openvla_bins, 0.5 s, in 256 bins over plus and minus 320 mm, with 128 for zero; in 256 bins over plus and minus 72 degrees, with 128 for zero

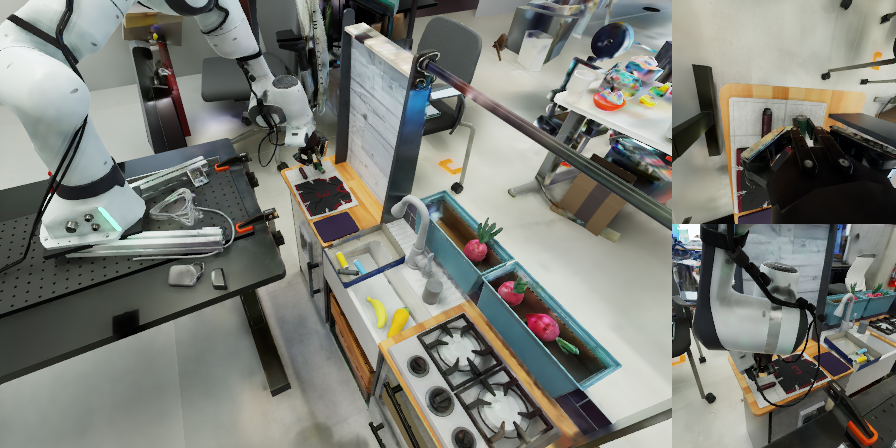R -68 -213 1258, 22 54 81, 83 -54 14, 16. Camera 811, 0 -68 -74

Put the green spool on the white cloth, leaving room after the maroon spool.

128 128 128 128 128 128 0
